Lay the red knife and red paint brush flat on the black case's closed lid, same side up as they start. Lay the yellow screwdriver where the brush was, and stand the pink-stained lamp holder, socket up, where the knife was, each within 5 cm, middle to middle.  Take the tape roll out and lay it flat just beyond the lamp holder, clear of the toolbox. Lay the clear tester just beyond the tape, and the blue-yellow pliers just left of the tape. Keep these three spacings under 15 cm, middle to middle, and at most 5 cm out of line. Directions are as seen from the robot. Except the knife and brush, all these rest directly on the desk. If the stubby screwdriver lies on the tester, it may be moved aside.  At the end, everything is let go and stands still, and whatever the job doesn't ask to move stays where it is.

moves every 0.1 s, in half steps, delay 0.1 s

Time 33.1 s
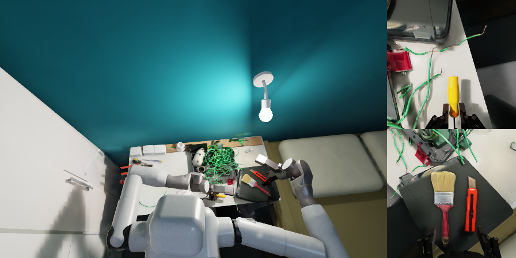C562 R604779317482598506561507579069e618696235 L538808299543590494486500401016e430737312

L498528500
L498520496
L500510498500500500515e505486506
L500506498500500500515e505484508
L498504504502500502513
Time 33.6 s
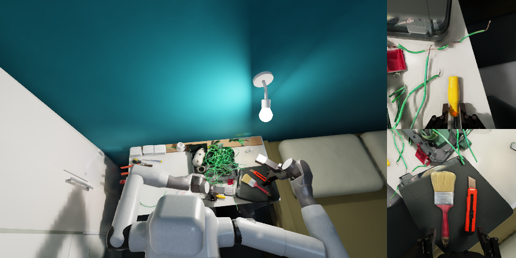C562 R604779317482598506561507579069e618696235 L538813299543590493486499401022e432737312

L498504502
L498504500
L498504502
hold
hold
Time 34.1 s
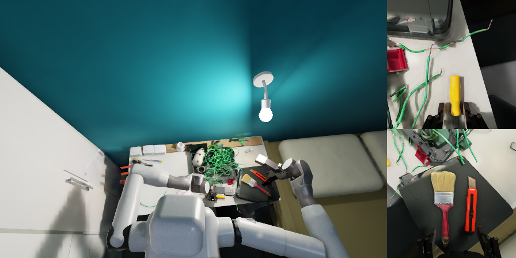C562 R604779317482598506561507579069e618696235 L538813299542590494487500401030e432735312

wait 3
L496474498
L492448499
L488410505
L481388508e472444519
L444400527504516502500e453380529
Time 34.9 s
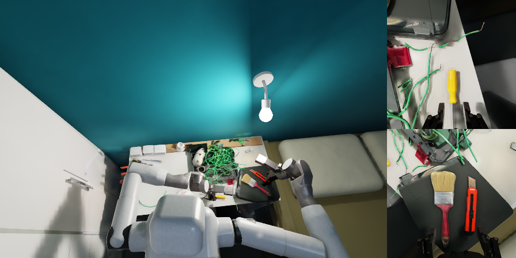C562 R604779317482598506561507579069e618696235 L535802299541591493487498401030e429730314

L408422549509534509500
L387452583514540517500
L395468594514542519500
L422492612512538519500
L455506621509532515500
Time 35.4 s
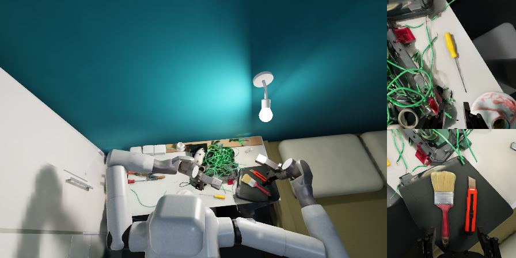C562 R604779317482598506561507579069e618696235 L515788312529595486455500411030e419698316

L480516606509526513500
L490516587507520511500e537510507
L496512563505516508500e525522508
L502510544500510502500
L504506520
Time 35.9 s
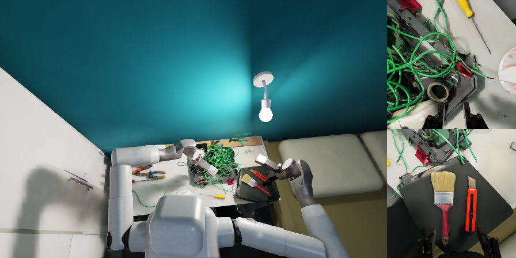C562 R604779317482598506561507579069e618696235 L510790334517598487437500422030e427694317

L501504506
hold
hold
L502520498
L504538498
L504556500
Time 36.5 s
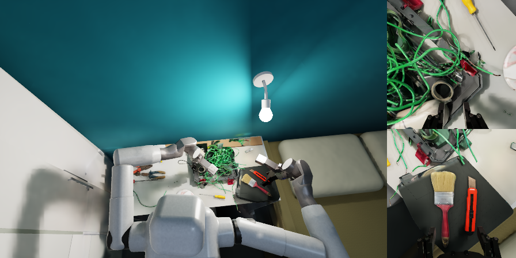C562 R604779317482598506561507579069e618696235 L510793336516598486436500423030e428696317

L506564499
L504560498e505558506
L502552496e500558502
L505536493
L504526498
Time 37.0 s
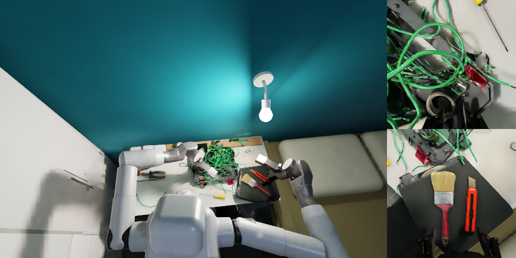C562 R604779317482598506561507579069e618696235 L511806336516598486436500423030e430706318

L502518500
L500514500
L500508500500500500470e496518498
L502504500500500500470e496516498
L504500498498498498483
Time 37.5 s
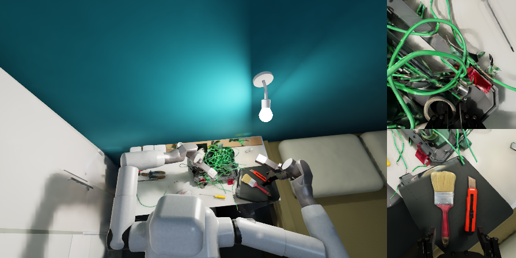C562 R604779317482598506561507579069e618696235 L511810336516598486436500423013e430709318

L502498500500500500493
L500498500500500500493
L500500500500500500493
L500484500
L500468498
L500450498
L498442498
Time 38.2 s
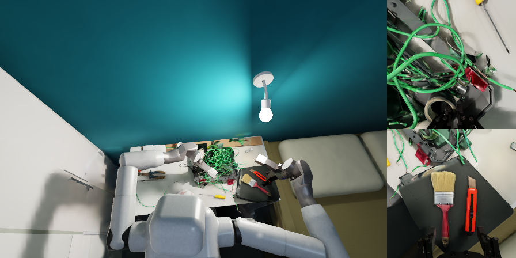C562 R604779317482598506561507579069e618696235 L511806335515598486436499423008e429709318

L498446500e480480498
L498452500e484484498
L502474498
L502490500
hold
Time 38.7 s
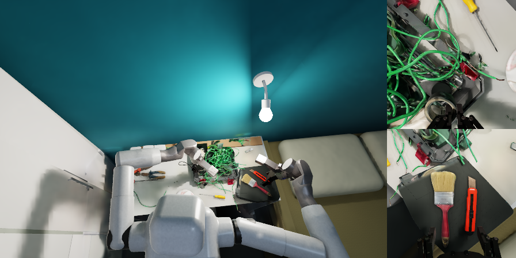C562 R604779317482598506561507579069e618696235 L510796335516598486436499423008e426704318

hold
L481498490
L462498478
L434500464
L415502454
L403506449
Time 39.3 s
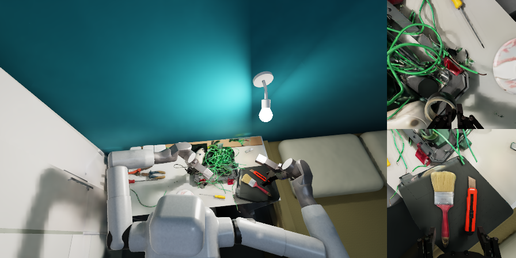C562 R604779317482598506561507579069e618696235 L501796330516598486436500423008e417703316

L398510445
L417532454
L438554464e443532475
L465564475e473544489
L484564481
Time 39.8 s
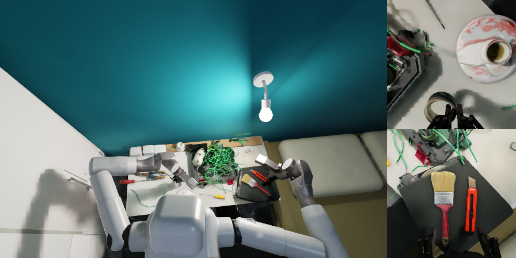C562 R604779317482598506561507579069e618696235 L482803320516598487436500423008e399704310

L495550492
L498538496
L500524498
L500518498
L500510498500500500521
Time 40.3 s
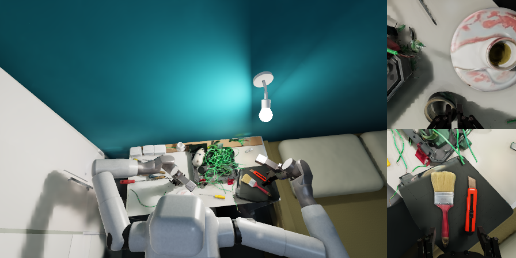C562 R604779317482598506561507579069e618696235 L481812319516598486436500423008e399710310

L500506498500500500521
L498504498500500500517
L498502498
hold
hold
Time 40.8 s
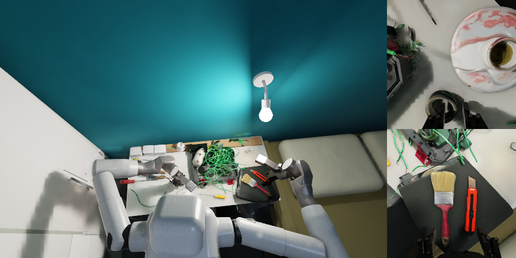C562 R604779317482598506561507579069e618696235 L481813319516598486436500423028e399710310

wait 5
L500480500
L500458500
L491436509502496500500
L481424514502490502500
L448448527505474508540
L421474538507460511540
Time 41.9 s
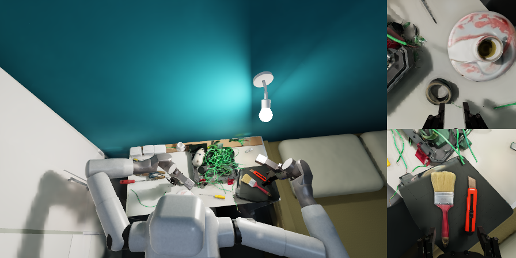C562 R604779317482598506561507579069e618696235 L477802319515598487441498419034e394705307

L407492537507454513528e442504457
L407496535505454514509e448510459
L418498528503460512500
L426498525505464512500
L440496522505470510500
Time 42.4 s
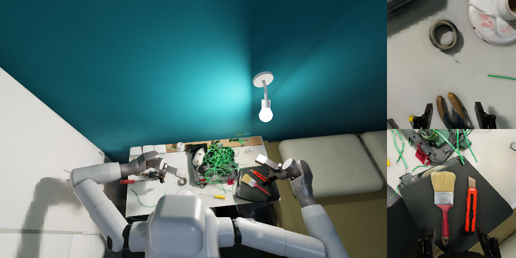C562 R604779317482598506561507579069e618696235 L455800328506600497475498403068e382704298

L448496519503474506500
L459498516502480504500
L467498515502484504500
L485498507500492504500
L494498505
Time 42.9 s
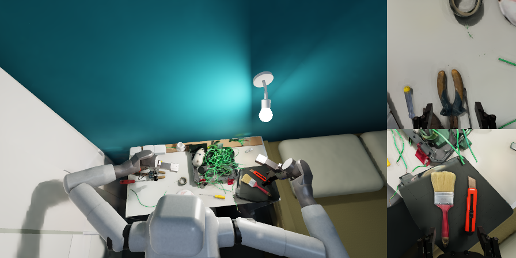C562 R604779317482598506561507579069e618696235 L444800332501600499493499400068e378704294

hold
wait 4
L500520502
L500540502
L500552498
L500554496
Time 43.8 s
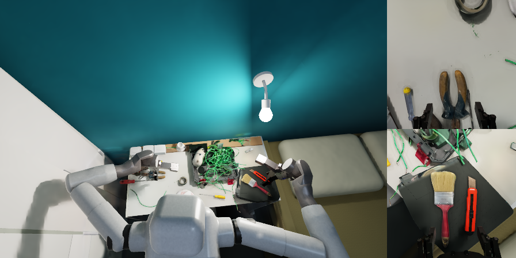C562 R604779317482598506561507579069e618696235 L443806333500600500494500400068e379706295

L500544496
L500534496
L500522498
L500516498
L500510498500500500460
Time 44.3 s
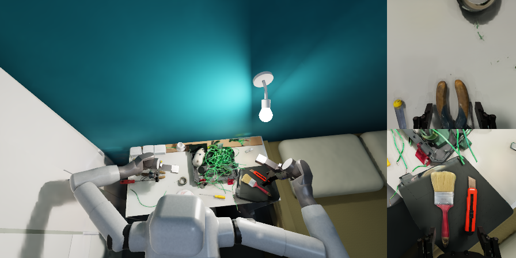C562 R604779317482598506561507579069e618696235 L443813332500600499494499400068e380710296

L500504500500500500460
L500502500500500500460
L500502498500500500460
L500502498500500500460
L500502498500500500460
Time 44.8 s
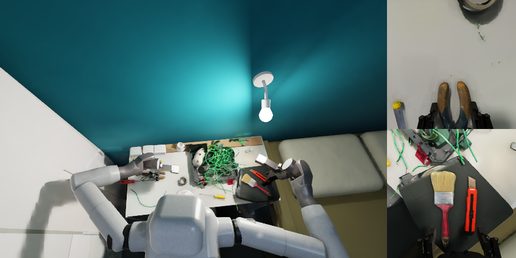C562 R604779317482598506561507579069e618696235 L443813332500600499494499400053e380711296

L504480500
L506460501
L511444507
L511440511
L507462509
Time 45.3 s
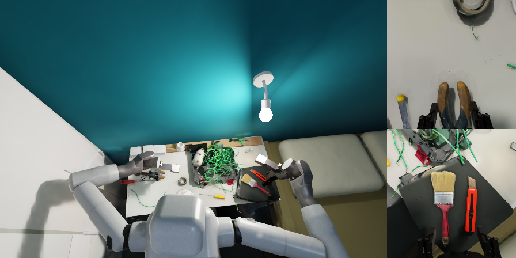C562 R604779317482598506561507579069e618696235 L444807332500600498494498400053e380708296

L503484508
L500496502
L502496502
L502496502
L500496502
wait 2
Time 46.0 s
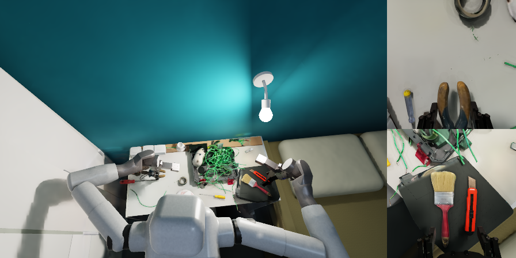C562 R604779317482598506561507579069e618696235 L445803333500600499494499400053e380706296

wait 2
L512500499500490498490
L524500496500482498490
L539504490500472500490
L551506487500466500490
L561506482500462498490
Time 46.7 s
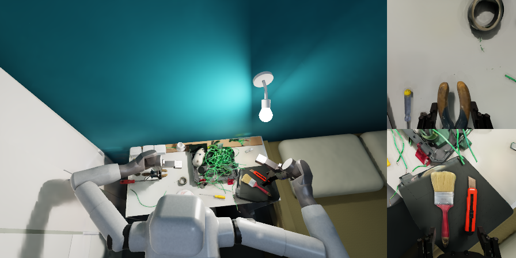C562 R604779317482598506561507579069e618696235 L450803332501600500511499401053e382709298

L551504491500456504490e563452550
L542508496501452506490e559472545
L538514494501450508490e556484539
L532528495501462508490e554490535
L524542494501474506490e551494533
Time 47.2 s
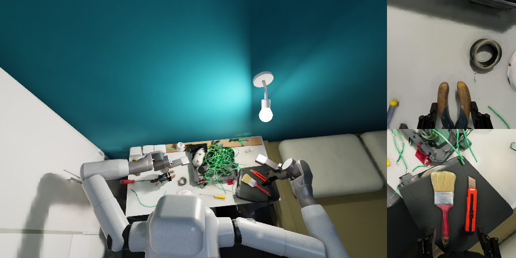C562 R604779317482598506561507579069e618696235 L462805329503600499539498408053e391705305

L508540497500490504490
L496534500
L496524500e521486510
L498518496e525472512
L494506503500502504516
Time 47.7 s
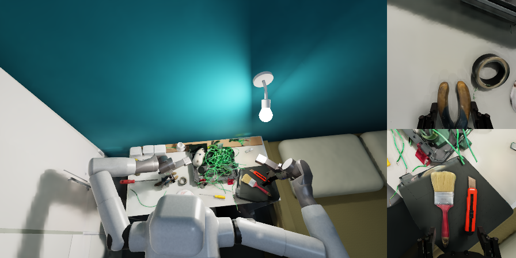C562 R604779317482598506561507579069e618696235 L465812328502600499546499411053e399704310

L494504503500502504516
L498502500500500502514
L496504498
L496504500
L496504498
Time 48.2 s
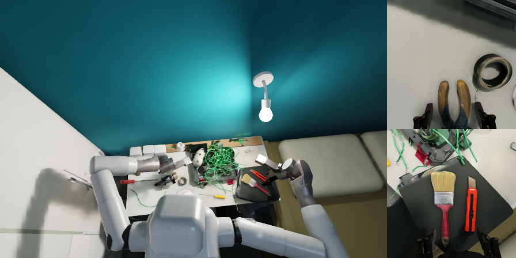C562 R604779317482598506561507579069e618696235 L464813329501600500546500411067e400701311

L498502500
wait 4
L500478498
L500454498
L490432517502508498460
L477424534502516498460e486430479
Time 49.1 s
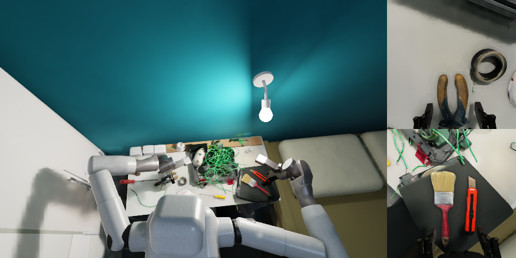C562 R604779317482598506561507579069e618696235 L463808328500600499544499410061e400698310

L450452563502532500467e492426479
L424480590504546502486
L414496587500546502495
L410496585500544504500
L424496572502534504500e483502492
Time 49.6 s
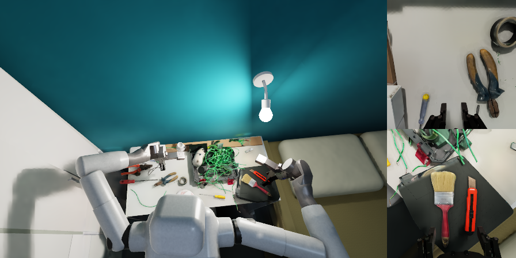C562 R604779317482598506561507579069e618696235 L451800344502600499512499401023e398685306

L445498557500526502500e475524494
L467502537498518498500
L477500530500514498500
L485500515500506500500e488516497
L493500507e488514497
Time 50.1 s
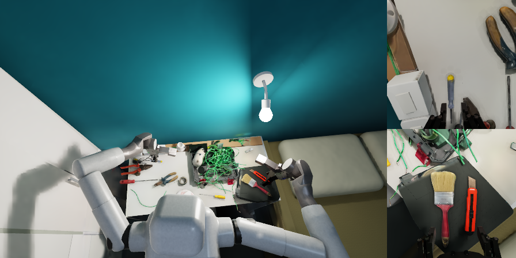C562 R604779317482598506561507579069e618696235 L439800356500600499491499400023e395687305

L506500499
hold
hold
L504522500506502497500
L504544500512504497500
L501558492508504499500e478554498
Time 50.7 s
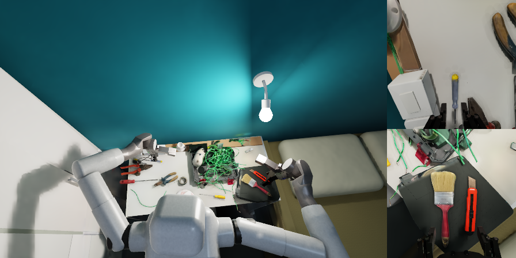C562 R604779317482598506561507579069e618696235 L440802357501600503490503401023e394690305

L501560492504502500500e482560500
L507548491
L502536496
L500520502
L502514500e494522499
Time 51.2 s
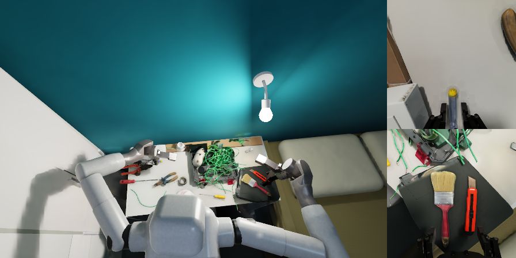C562 R604779317482598506561507579069e618696235 L439814356501600506489506401023e391699305

L502506502502500500478e494518497
L502504498500498500478
L502500500500500500489
L502500500500500500489
L502500500500500500489
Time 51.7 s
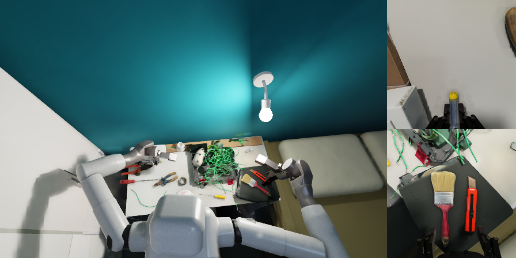C562 R604779317482598506561507579069e618696235 L439815356501600507490507401012e390701305

L502478500
L502458500
L502444504
L500442504
L500464504e487492487
L500484504e489504493
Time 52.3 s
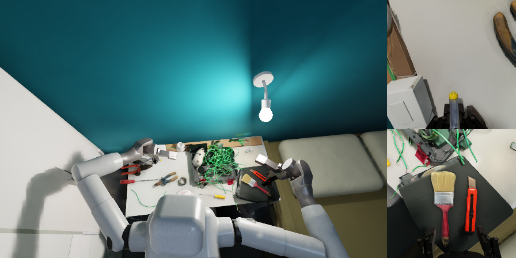C562 R604779317482598506561507579069e618696235 L440805356500600506489506401012e389697303

hold
hold
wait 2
L519500492500506500490
L541502486500512500490
L572502477500520498490
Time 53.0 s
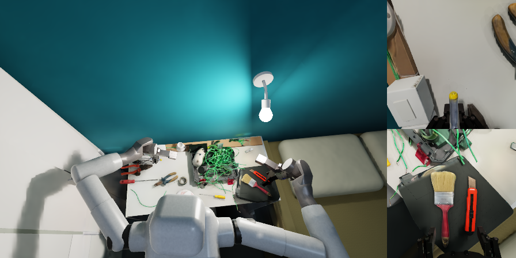C562 R604779317482598506561507579069e618696235 L442804355501600507487507401012e389697303

L590502471500524500490
L607502464500528500490
L617502461500530500490e558518535
L617502461500530500490e562522534
L617502459498530498490
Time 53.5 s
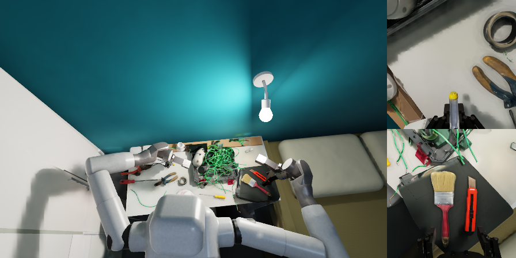C562 R604779317482598506561507579069e618696235 L466805348502600506466507406012e400699310

L603506464500528498490
L590508471500526500490
L562524480500516500490
L541536488500508500490
L518540494
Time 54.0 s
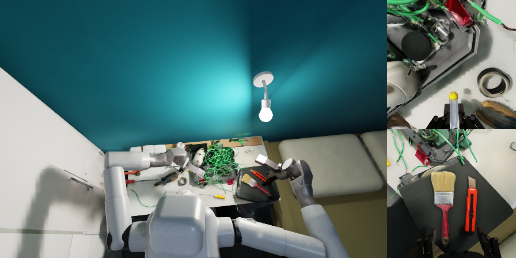C562 R604779317482598506561507579069e618696235 L488809340504600505448507415012e415703316

L506534497e506532501
L498524500e498524500
L500516498
L500506504502500500517
L500502502502500500517
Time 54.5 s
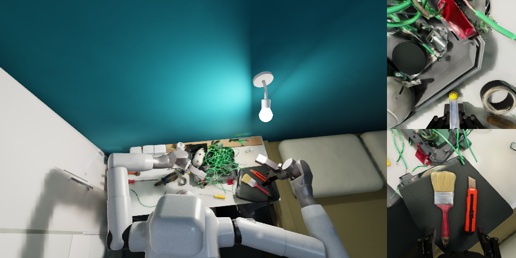C562 R604779317482598506561507579069e618696235 L488814340504600505448507415014e417708317

L500502500500500500514
hold
hold
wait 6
L500478500
L500456500
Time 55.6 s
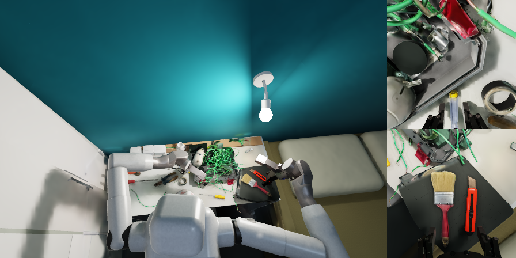C562 R604779317482598506561507579069e618696235 L488814340504600505448506415028e416707316

L490424505502500500540
L481408508502500500540
L447412511504500498530
L417422512504500498511e410454460
L404436509
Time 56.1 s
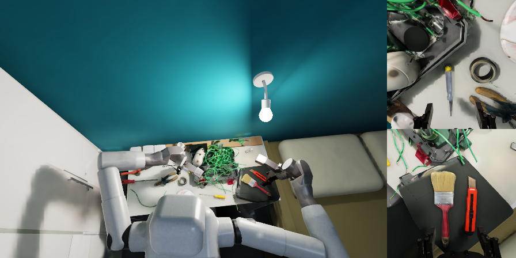C562 R604779317482598506561507579069e618696235 L481797340504600505447506415068e408697313

L416444508
L428452507
L436460506
L452468505
L460476506
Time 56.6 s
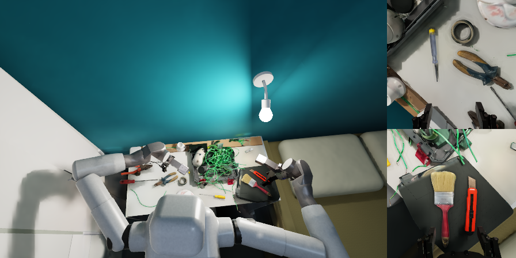C562 R604779317482598506561507579069e618696235 L462785341504600505447506415070e391690303

L478486504
L492494503
hold
hold
hold
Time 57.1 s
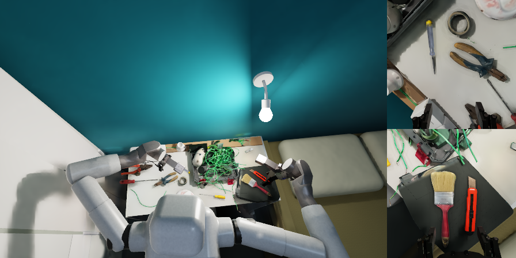C562 R604779317482598506561507579069e618696235 L458783341504600505448506415070e388688300

hold
hold
hold
hold
hold
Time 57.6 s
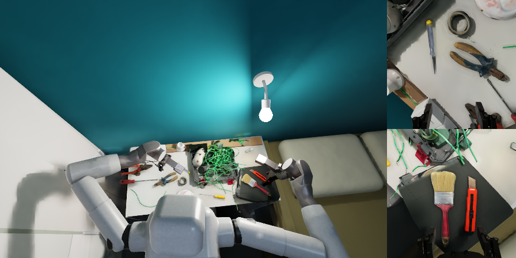C562 R604779317482598506561507579069e618696235 L458783341504600505448507415070e388688300

hold
hold
hold
hold
hold
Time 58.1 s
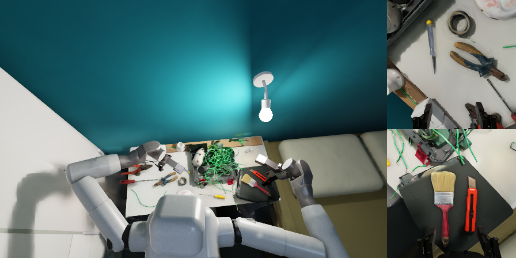C562 R604779317482598506561507579069e618696235 L458783341504600506448507415070e388688300

done
